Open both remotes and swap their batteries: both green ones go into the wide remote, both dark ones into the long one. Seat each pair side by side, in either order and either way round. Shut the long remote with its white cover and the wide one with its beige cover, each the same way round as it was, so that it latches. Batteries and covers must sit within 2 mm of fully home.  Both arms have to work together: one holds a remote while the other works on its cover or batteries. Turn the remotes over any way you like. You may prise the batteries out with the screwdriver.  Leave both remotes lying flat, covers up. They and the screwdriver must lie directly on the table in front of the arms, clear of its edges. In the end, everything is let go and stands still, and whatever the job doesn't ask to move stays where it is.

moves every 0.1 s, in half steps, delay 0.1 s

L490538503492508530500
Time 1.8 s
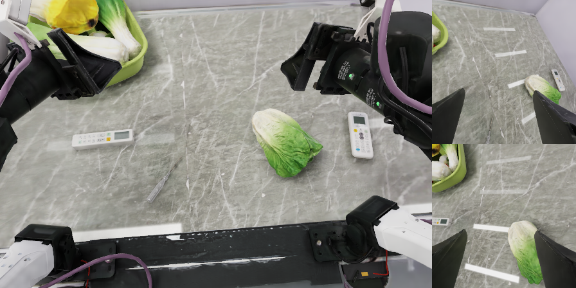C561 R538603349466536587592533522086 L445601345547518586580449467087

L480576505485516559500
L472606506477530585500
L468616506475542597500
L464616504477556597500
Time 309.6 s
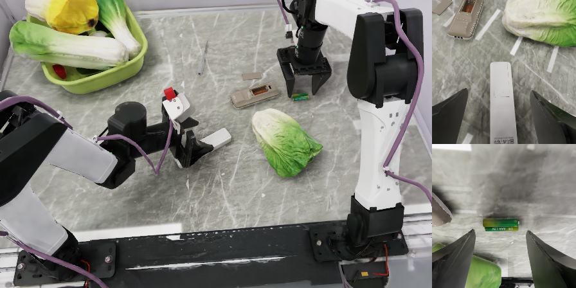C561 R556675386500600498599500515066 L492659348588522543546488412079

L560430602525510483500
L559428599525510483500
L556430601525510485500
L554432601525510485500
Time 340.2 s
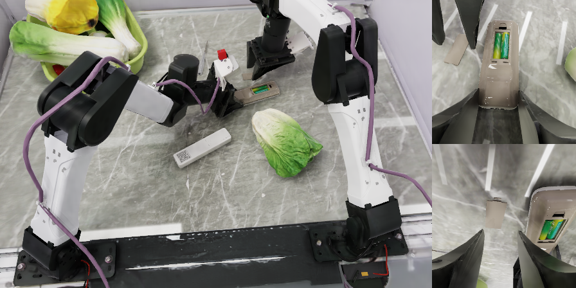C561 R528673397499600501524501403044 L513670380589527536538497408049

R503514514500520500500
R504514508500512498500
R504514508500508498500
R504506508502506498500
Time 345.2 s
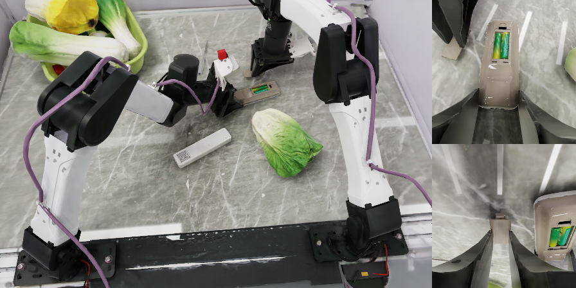C561 R530674395501600502513501401022 L513670380589527536538497408049

R504428436510470507500
R499440454510474507500
R496448462510476507500
R494450470510478507500
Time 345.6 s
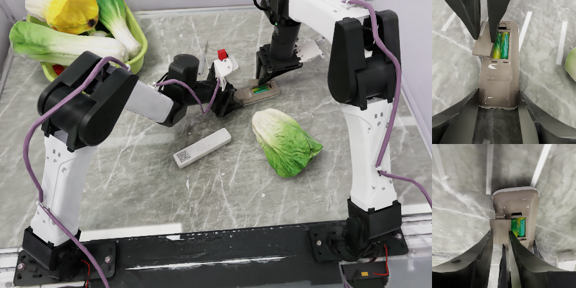C561 R533671387501600499522499403022 L513670380589527536538497408049

R496452470510480507500
R493460478508486506500
R491466489508490506500
R488472497508492506500
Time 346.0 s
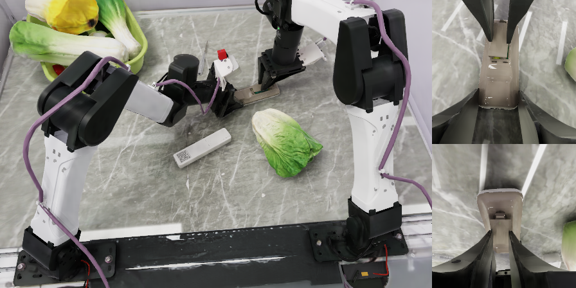C561 R534671383502600499529498404022 L513670380589527536538497408049

R488478497506494506500
R488482495504494506500
R488488495502494504500
R488492493500496504500
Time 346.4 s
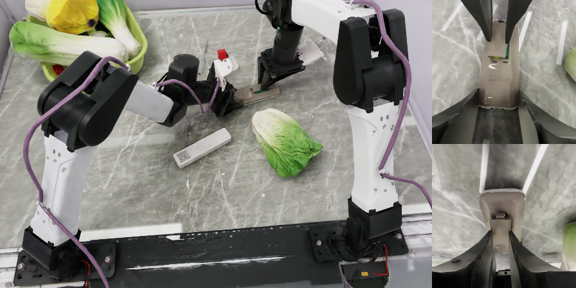C561 R534671384501600499529499404022 L513670380589527536538497408049

R488490493500496504500
R488490493500496504500
R488490493500496504500
R488490493500496504500
R488490493500496504500
R490490493500496504500
R490492493
R490490495
R492492496
R494492496
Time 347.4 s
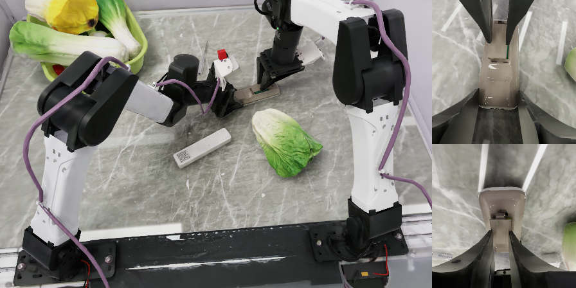C561 R533671384501600499531499405022 L513670380589527536538497408049

R496492498
R498492498
R500494498
R502494500
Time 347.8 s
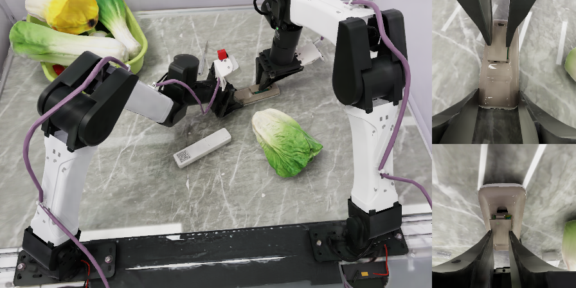C561 R533671383500600499531499405022 L513670380589527536538497408049

R502494500
R502494500
R502494500
R502494500
R502494500
R502494500
R502494502
R500494502
R500494502
R500496502
R500496502
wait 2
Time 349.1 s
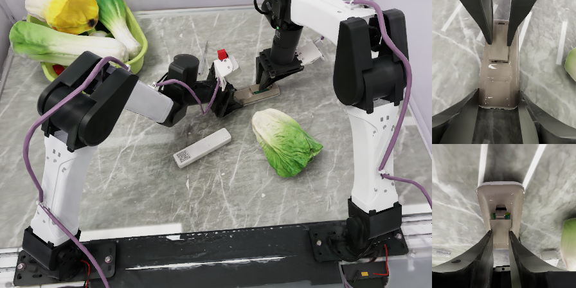C561 R533671383500600499531499405022 L513670380589527536538497408049

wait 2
R502504502
R502506502500498500500
R502508500
R502512500498498500500
R502512500
R502510502
R502510502
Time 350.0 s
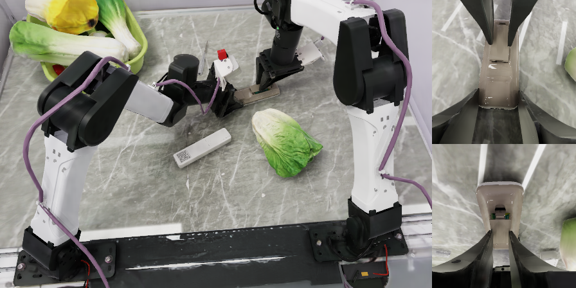C561 R533671383500600499532499405022 L513670380589527536538497408049

R502510502
R502510502
R502510502
R500510502
R500508502
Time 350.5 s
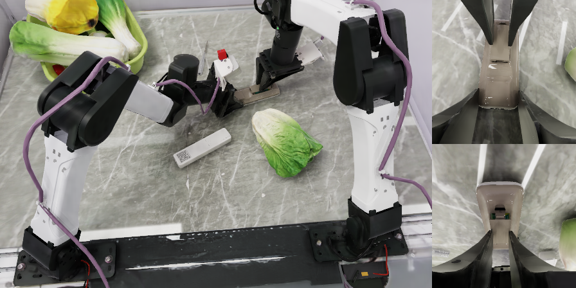C561 R533671383500600499533499405022 L513670380589527536538497408049

R500508502
R500508502
R498508502
R498508502
R498506502
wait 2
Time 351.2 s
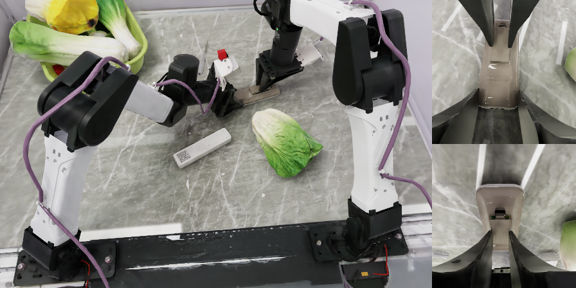C561 R533672383500600498533498406022 L513670380589527536538497408049

hold
R500500502
R502498502
R504498502
R506498502
R504498500
R504498500
R504498500
R504498500
R504498500
R504498500
R504498500
R504498500
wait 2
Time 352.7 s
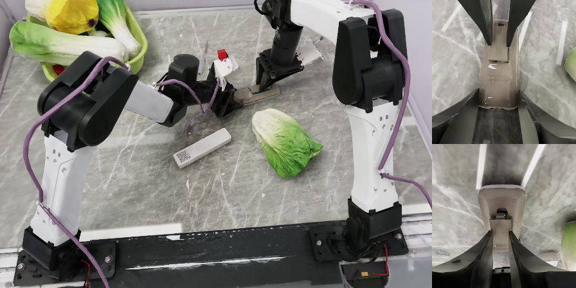C561 R533672383499600498533498406022 L513670380589527536538497408049

hold
hold
R500498496
R502498496
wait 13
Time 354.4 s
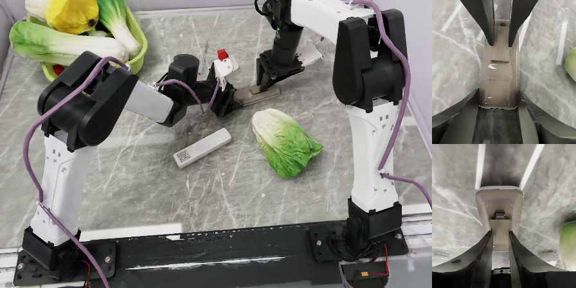C561 R533672383499600498533498406022 L513670380589527536538497408049

hold
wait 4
R500498500500502498514
R500498500500502500513
R500498502500502500511
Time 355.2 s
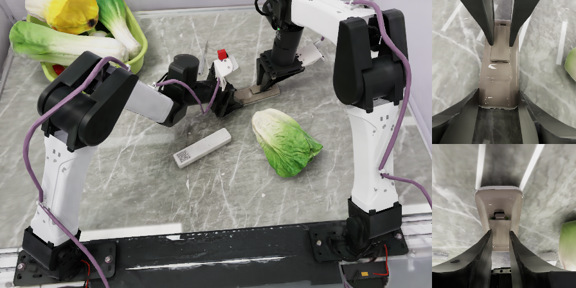C561 R533672383500600498533498406028 L513670380589527536538497408049

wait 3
R500488502504502500500
R500480504
R502472504508502502500
R504466504508502502500
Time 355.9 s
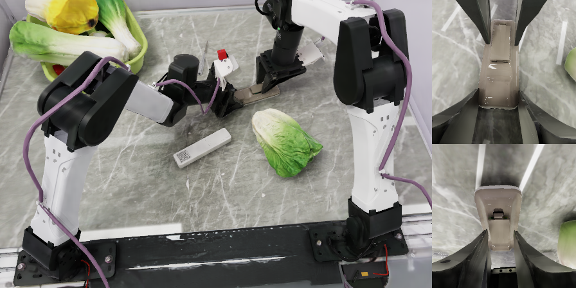C561 R534671383500600498533498406034 L513670380589527536538497408049

R504464504510502503500
R506468504508502502500
R506486502
R504504502500502500500
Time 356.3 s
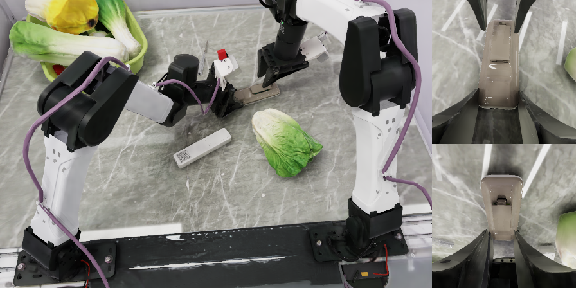C561 R534666383498600503532503405034 L513670380589527536538497408049

R504514500
R502520500496502498500
R502526500494502498500
R502528500494502498500
R502528500494502498500
R502528500494502498500
R502528500494502498466
R502526500494502498466
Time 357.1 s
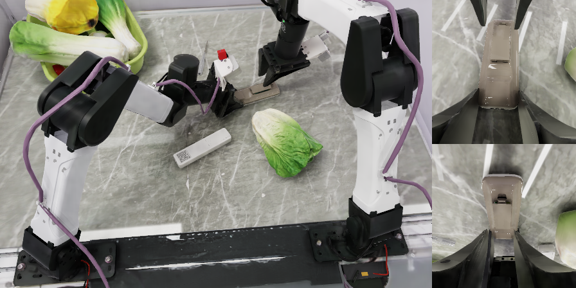C561 R534665383498600503532504405029 L513670380589527536538497408049

R502526500494502498477
R500522502
R500512502
R500500504
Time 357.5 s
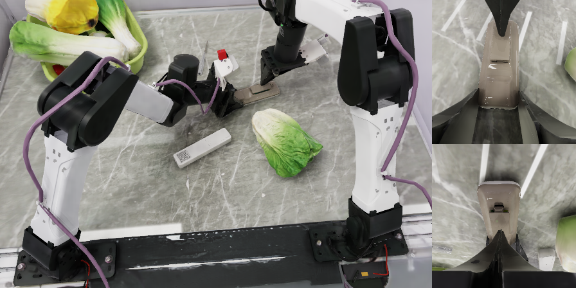C561 R534669383500600500531500405000 L513670380589527536538497408049

R500492506
R500492506
R498492504
R498492504
R498492504
R498492504
R498492504
R498494504
R498494502
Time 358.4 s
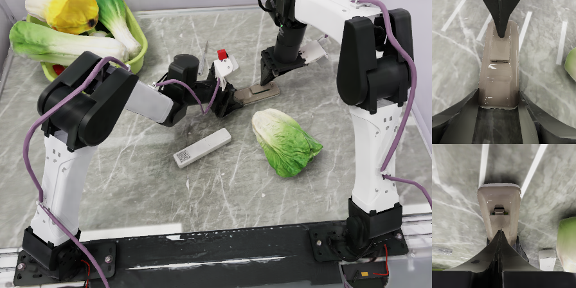C561 R534669383500600500531500405000 L513670380589527536538497408049

R500496500
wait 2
R500504500
R500512500498498500500
R500520500496498500500
R500526500494500500500
R504536496492500496500
R510544493490500493500
R515552489489498489500
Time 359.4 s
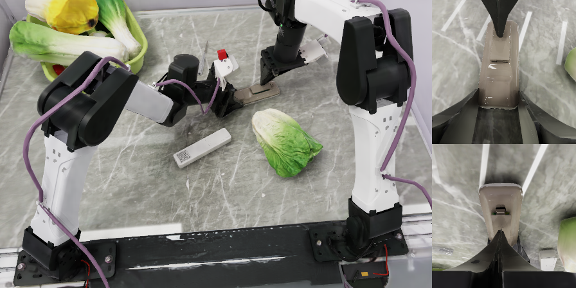C561 R534669383500600500531500405000 L513670380589527536538497408049

R519556487489498487500
R517550487489498489500
R513542487490500491500
R507506490498500498500
